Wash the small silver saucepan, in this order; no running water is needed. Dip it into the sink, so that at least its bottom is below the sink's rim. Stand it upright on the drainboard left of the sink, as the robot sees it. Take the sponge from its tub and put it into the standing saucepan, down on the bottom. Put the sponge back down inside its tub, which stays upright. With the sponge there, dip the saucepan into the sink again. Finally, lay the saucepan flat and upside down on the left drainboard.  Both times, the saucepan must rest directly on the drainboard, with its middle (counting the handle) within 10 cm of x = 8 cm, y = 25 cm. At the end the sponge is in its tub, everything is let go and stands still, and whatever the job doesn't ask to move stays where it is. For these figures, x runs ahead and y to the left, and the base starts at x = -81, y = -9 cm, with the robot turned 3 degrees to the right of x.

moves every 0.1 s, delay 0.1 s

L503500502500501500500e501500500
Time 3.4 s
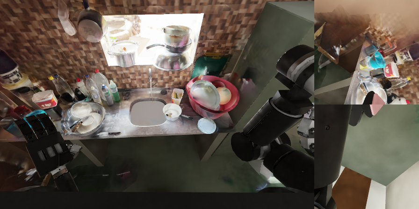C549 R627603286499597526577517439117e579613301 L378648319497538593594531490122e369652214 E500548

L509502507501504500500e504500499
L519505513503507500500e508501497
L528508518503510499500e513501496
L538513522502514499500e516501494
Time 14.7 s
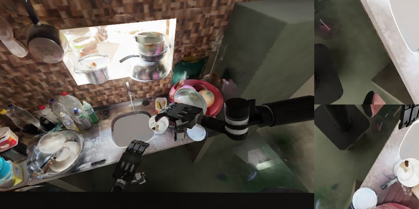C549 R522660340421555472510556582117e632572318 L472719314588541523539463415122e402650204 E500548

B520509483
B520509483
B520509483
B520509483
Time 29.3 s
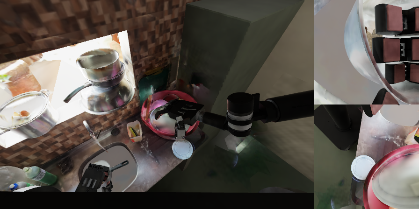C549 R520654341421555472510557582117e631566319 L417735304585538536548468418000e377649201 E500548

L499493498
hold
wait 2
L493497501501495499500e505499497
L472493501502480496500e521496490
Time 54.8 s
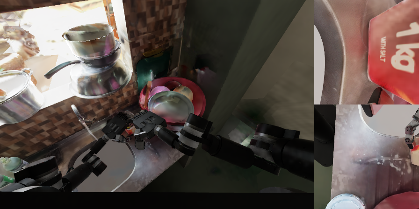C550 R480668334418554480517556581117e597628294 L455710373597523494497487401045e398651272 E500548

R497507506
R497507506501500499495
R496509508501500499495
R496509508
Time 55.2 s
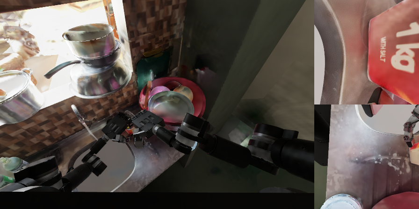C550 R479672337419555480518555581112e595628294 L455710373597523494497487401045e398651272 E500548

R497507506
R497506505
R497507506
R497508506
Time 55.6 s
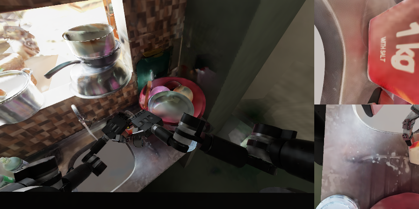C550 R477675340419555480518555581112e594628294 L455710373597523494497487401045e398651272 E500548

R497507505
R499504503
R499504502
R499505503
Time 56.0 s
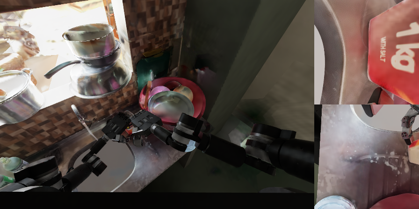C550 R477677341419555481518555581112e593627294 L455710373597523494497487401045e398651272 E500548

R499506503
R499504502
hold
hold
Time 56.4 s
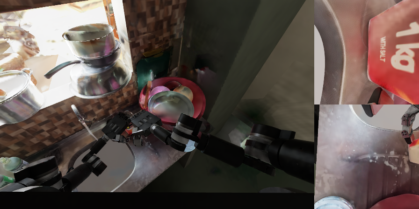C550 R476678343419555481518555581112e592627294 L455710373597523494497487401045e398651272 E500548

hold
R500501500 L498500500500501500500
R501502500 L496500500501503500500
R501504500 L496501500
R501506501 L497502500500502500500
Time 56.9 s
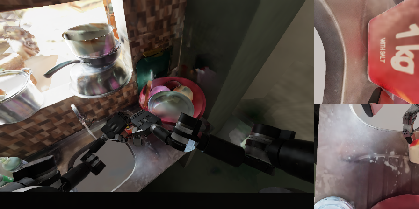C549 R471681342418555482519555581112e586630290 L450713373597523489492488401045e390653273 E500548

R501505501499500501500 L498500500
R501505501
R501505501
R501504500
